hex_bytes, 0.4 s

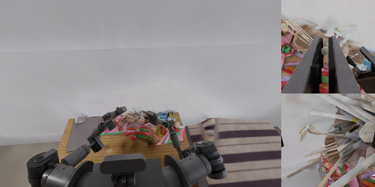R 39 1133 678, -71 37 60, 29 93 -24, 90. L -174 975 621, 31 73 61, 82 -53 22, 5. Camera 1285, 0 75 66, 100 0 0

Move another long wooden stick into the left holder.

8008008008008008000EE85A78F81480E7B47B5FB6
